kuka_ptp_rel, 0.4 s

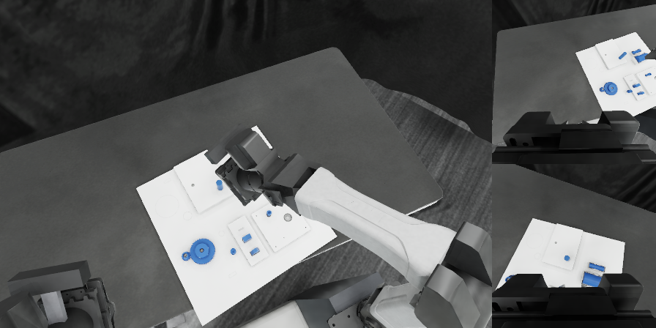R joints 22 95 72 -31 0 0, 368 -100 105, 53 22 -82, 38 -93 0, 34. L joints 1 62 61 -56 9 13, 239 236 173, 55 -15 -83, -26 -97 0, 30. Camera 147 0 762, 38 -18 -91, -43 -90 0

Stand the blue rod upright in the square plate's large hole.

R: PTP_REL {A1 0.79, A2 5.31, A3 4.19, A4 1.82, A5 -0.28, A6 -0.28}
R: GRIP(34.3)
L: GRIP(31.6)
